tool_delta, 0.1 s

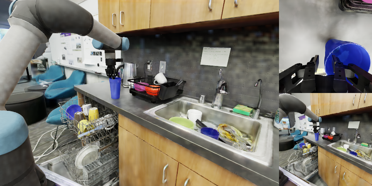R -200 197 1000, 6 100 -6, 71 -9 -69, 29. Camera 1021, 1 28 96, 100 -4 0

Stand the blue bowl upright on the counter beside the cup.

R497501478501500501501
